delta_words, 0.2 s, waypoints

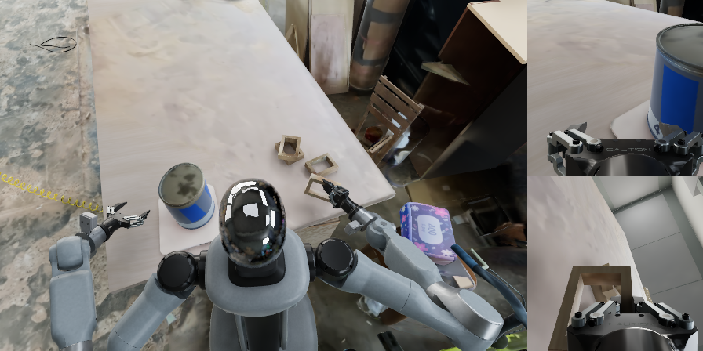R 236 1002 575, -56 14 82, 22 -93 31, 15. L -481 986 461, 28 57 77, 94 -1 -34, 101. Camera 1937, 0 86 52, 100 1 0

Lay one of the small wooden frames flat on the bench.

R left 35 up 8 away 22 tipnear 12 cw 7 tipleft 9 close 15
